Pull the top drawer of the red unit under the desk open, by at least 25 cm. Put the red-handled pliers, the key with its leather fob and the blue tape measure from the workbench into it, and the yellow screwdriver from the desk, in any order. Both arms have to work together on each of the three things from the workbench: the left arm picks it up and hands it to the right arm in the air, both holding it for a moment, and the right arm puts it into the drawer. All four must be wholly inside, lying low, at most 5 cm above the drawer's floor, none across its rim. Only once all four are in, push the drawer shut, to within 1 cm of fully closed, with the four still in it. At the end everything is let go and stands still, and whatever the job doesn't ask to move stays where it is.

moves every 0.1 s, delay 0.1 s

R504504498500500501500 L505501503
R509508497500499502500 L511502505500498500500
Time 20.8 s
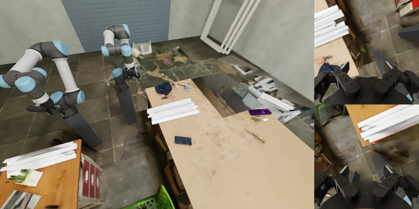C549 R325679379498600500400498505085 L445678472501600499400501503085

R522520492500498505500 L527506513500496500500
R533530488500496508500 L541510520500494500500
R549545482500494512500 L560514529500491500500
R562558478499493516500 L575517537500489501500
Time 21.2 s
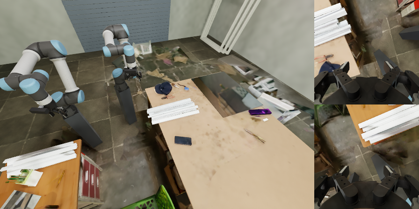C549 R329682377495600500400495504085 L450679475502600499400502500085

R573567474499492518500 L586520542501487501500
R580573472499491520500 L592521546501486501500
R583577471499491521500 L595522548500486501500
R583580470499490522500 L597522549500486500500
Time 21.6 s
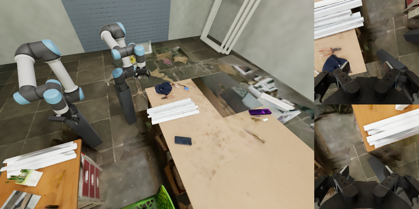C549 R345696371481598498402481498085 L469683484501600500401501490085

R579584469498490522500 L597523549500486500500
R575588468498490523500 L598523549500485500500
R566594466497490524494 L598523549500485501500
R559599465496489525494 L598523549500485501500
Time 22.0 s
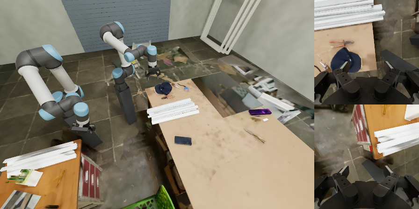C549 R364715363464593495407464490085 L492688495501600500402501478085

R548604464495489525484 L598523550500485501500
R540607463494489526484 L598523550500486501500
R529610463494489526479 L598523550500486501500
R520612462494489526481 L597523549500486501500
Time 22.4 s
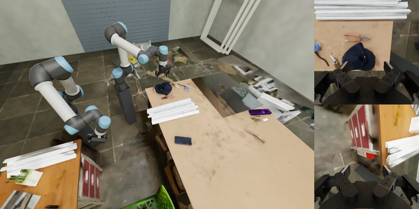C549 R377739354446583488418445485076 L516693506501600500406501466085

R513613462493489526479 L590522546500487501500
R508614462493489526481 L583521542500487500500
R503610464492488529476 L565517533500490500500
R500606465491488531479 L550514526500492500500
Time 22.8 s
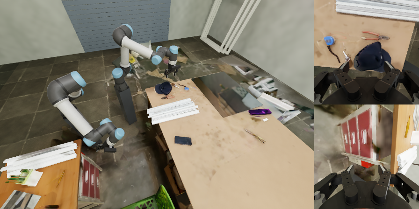C549 R381766345431569478433428482056 L538698517500600500410500456085

R490603466492489529485 L532510517500495500500
R482602466492491526488 L519507511
R474592469493493522500 L510504506
R467583472494495518500 L505503503
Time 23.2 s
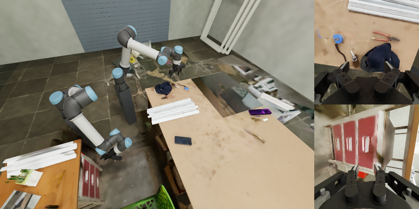C549 R380790336420549467454413483038 L547700522501600500413500451085

R469565478495497514500 L502502502
R473549484496498511500 L501502501
R481532490498498507500
R487520495499499505500
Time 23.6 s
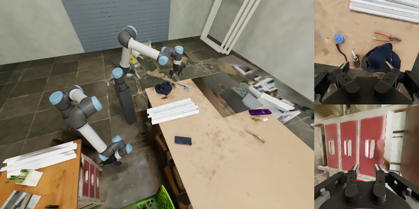C549 R373806330415537462466407486038 L548701523501600500413500451085

R492511498
R495506499
R497504500
R497503500
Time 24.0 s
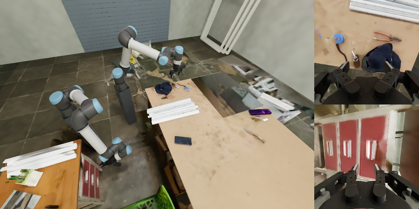C549 R371810329415535461468406486038 L548701523500600500413500451085

R498502501
R498502501
hold
hold
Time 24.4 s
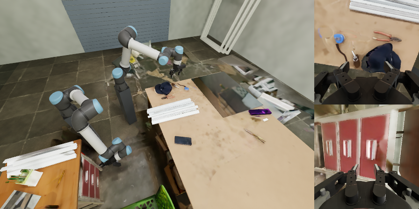C549 R371810329414534461469406486038 L548701523500600500413500451085

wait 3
R496500498 L502501500500497500500
R491501496499500502500 L505503501500494500500
R477503490498499505500 L512507501500486500500
R465506484496499507500 L520512502500478500500
R453508479495499510494 L531519503500465500500
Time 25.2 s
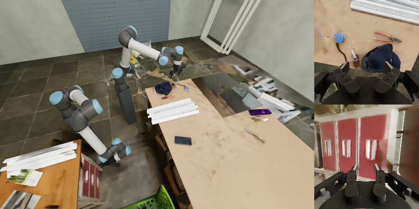C549 R368811328414532461470405487038 L549702523500600500415500447085

R445510475494499512494 L541525505500455500500
R448510477495499512492 L551532506500443500495
R454509480496499511490 L559537507500435500495
R462508483497499507500 L564541507500429500494
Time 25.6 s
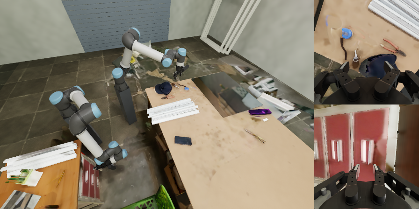C549 R357813322412523459479403491033 L557707523500600500438500421085

R467507486498499505500 L567543508500426500490
R470506487 L565542508500428500500
R472506488 L562541508500431500500
R475505489 L554536507500440500500
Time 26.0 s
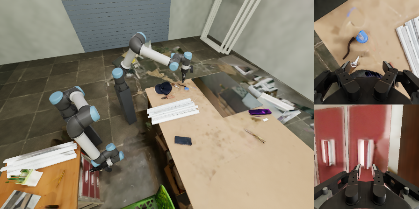C549 R348814318411518458484402493028 L572716525500600500493500400078

R477504490 L547532506500448500500
R484503493 L535525505500460500500
R489502496 L527519505500470500500
R494501498 L517513504500481500500
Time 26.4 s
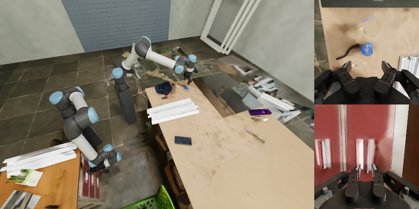C549 R343816316411517458484401493028 L584724526500600500540500408075

R497501499 L511509503500489500500
L506506503500494500500
L504504502500497500500
L502503502
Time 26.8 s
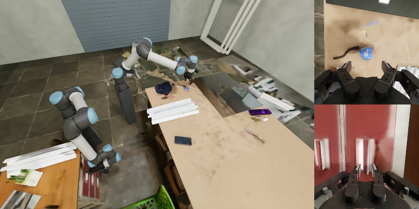C549 R342816315411517457484401493028 L586725527500600500547500412075

L502503502
L502503502
L502502502
hold
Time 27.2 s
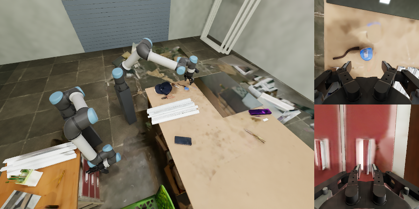C549 R342816315411517457485401493028 L587726527500600500548500413075

hold
hold
hold
R500500500500500500472
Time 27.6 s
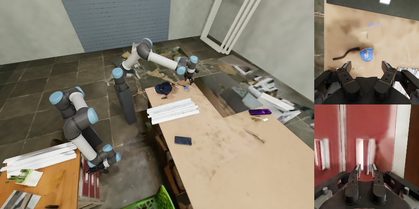C549 R342816315411517457485401493028 L587726527500600500549500413075

R500500500500500500472
R500500500500500500472
hold
R500500500500500500484
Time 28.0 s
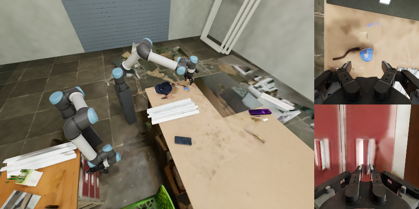C549 R342816315411517457485401493016 L587726527500600500549500413075

R500500500500500500485
R500500500500500500485
R500499500500500500485
hold
R500498501
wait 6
R503499502 L500505499
R506499503 L500511499
R514498505501500499490 L500527499500498500500
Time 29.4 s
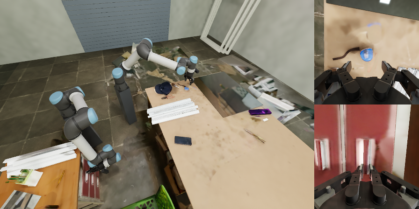C549 R342816315411517457485401493015 L587726527500600500548500413075

R522498508502500498490 L500542499
R534498512502499497490 L500551499500497501500
R543498516503499496490 L500555500500497501500
R551498518503499495490 L500551500
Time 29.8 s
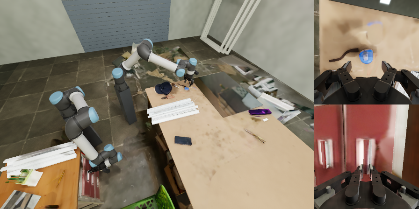C549 R346816317411518457484402492015 L587733527500600500550500413075

R556498520503498494490 L499546500
R558498521503498494490 L499540500
R560498521503498494490 L499535500
R560498522503498494490 L499526500
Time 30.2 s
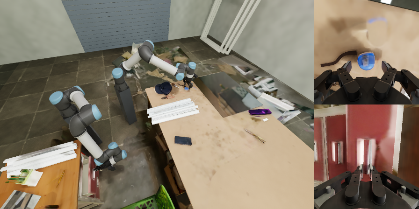C549 R358816321413523457479403490015 L587743527500600500551500414075

R561498522503498494490 L499519500
R561498522503498494490 L499514500500500501460
R561498522503498494490 L499510500500500501460
R561498522503498494490 L499508500500500501460
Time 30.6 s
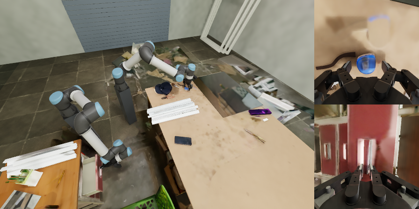C549 R372816326415528456475404487015 L587747527500600500551500414075

R561497522503498494490 L499505500
R562497522504499494490 L500502500500500500460
R562497522504499494490 L500500500500500500460
R562497522504498494490 L500499500500500500460
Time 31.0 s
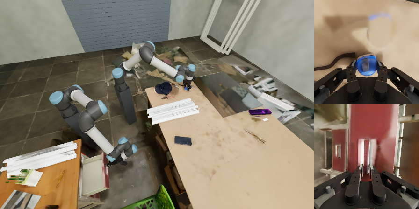C549 R386816331417533456470406484016 L587749527500600500551500414046

R562497522503498494490 L500499500500500500460
R561497522503498494490 L499499500500500500460
R560497521503498494490 L499499500
R555497519503498494490 L499499500
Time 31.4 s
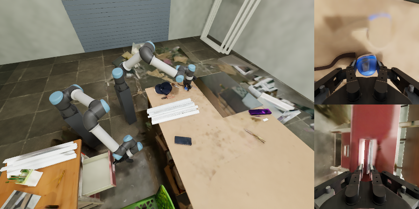C549 R402816337419539456466408481016 L587749527500600500551500414046

R550497517502498495490 L499499500
R539497514502499496490 L499499500
R530497511501499497490
R520497507
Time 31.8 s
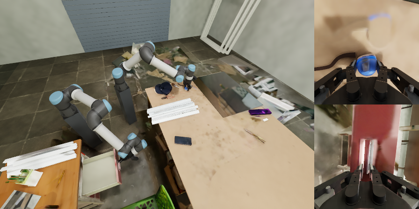C549 R411816340421543456463410479016 L587749527500600500551500414046

R513497505
R509498503
R506498502
R505498502
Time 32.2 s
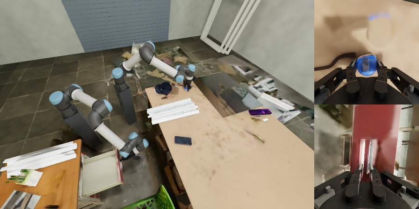C549 R414816341421544456462410479016 L587749527500600500551500414046

R503498501
R502498501
R501498501
R501498500
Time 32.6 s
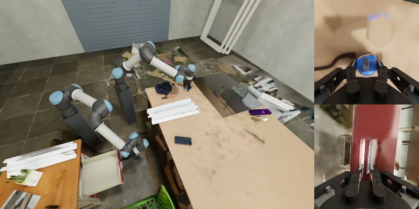C549 R415815342422544456462410478016 L587749527500600500551500414046

R501498500
R501498500
R501498500
R501498500
R501498500
R501498500
R501498500
R501498500500500500518 L499493500
R501498501500500500518 L499486500
R501498500500500500518 L499467500
R501498500500500500518 L500448500
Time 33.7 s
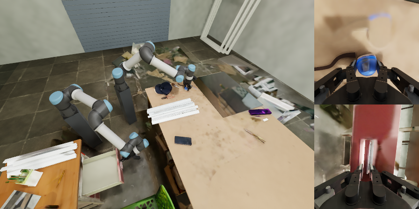C549 R415815342422544456462410478018 L587749527499600500551500414046

R505495504500500500514 L501423500
R508492507 L502404500
R513483514 L502391500
R517476520 L501383500
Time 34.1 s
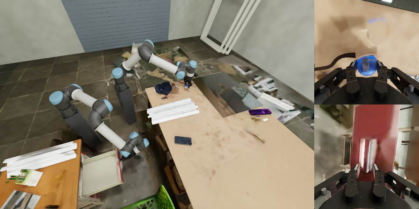C549 R416814343422544456462410478034 L587736527498600500551501414046

R515475520496504493500 L500379499
R512477517493508486500 L498377499
R509469521487514476505 L484387489499502500490
R508462525482519467505 L471397479499504501490
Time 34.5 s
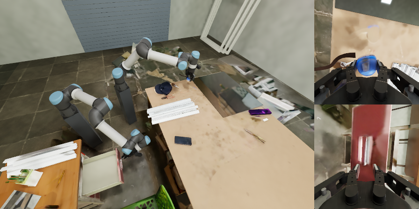C549 R420809348423547457455412483034 L587707527498600500551501414046

R508450533478525459509 L456423468495519507490
R508441539475528453509 L446446461491533513490
R509433544476532448509 L432467451488544518490
R509429547477535445508 L421481443485551521490
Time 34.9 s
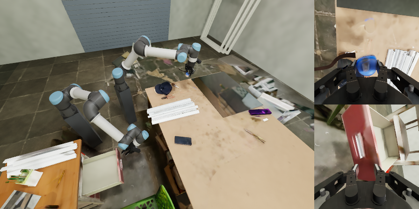C549 R422799355432562461431428505041 L579693520492600498540501408046

R509426549479536443509 L412489436483552522490
R509425549481537442508 L406494432481552523490
R510423550485538441509 L403496430480551523490
R510422551489538441508 L401498430479550523490
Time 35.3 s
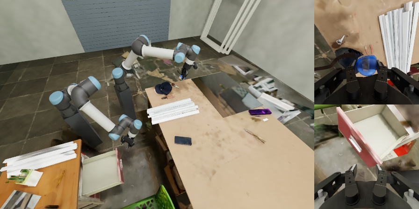C549 R424782366456582465413470539048 L559692505471595492499492400046

R510420552493537440509 L401498429477548523490
R510419552495536439508 L400498430476546523490
R511417554500535438510 L401499430475543523490
R511415555505534438509 L401499430474542523490
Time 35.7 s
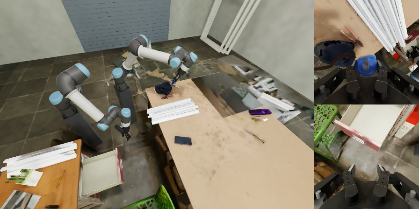C549 R427764378490594467426515565056 L536693487449586492464470412046

R511413556509532437510 L401499430473539523490
R511412556512530437509 L401499430472537523490
R510409558517526437511 L401499430472535524490
R510407559521522436509 L401499430472533524490
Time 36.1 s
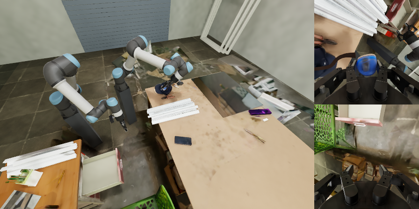C549 R431744392530590469462541583065 L513695470431572495446444437046

R510404561525518437511 L401500430472530524490
R509403561527514437510 L402500430472528524490
R508406559529508442510 L402501430472525524490
R507409557529504446509 L402503431472523524490
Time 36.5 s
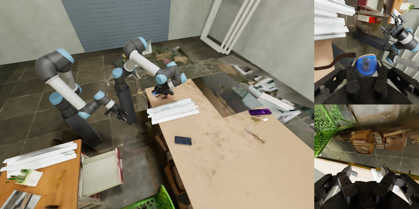C549 R434721406569569477498534594075 L490696452417556500447422467046

R505421550526500454508 L404503432472520523490
R503431543522498460507 L406504432473518523490
R501448532517498470500 L415503439476515520490
R500463523513498478500 L424503446479512518490
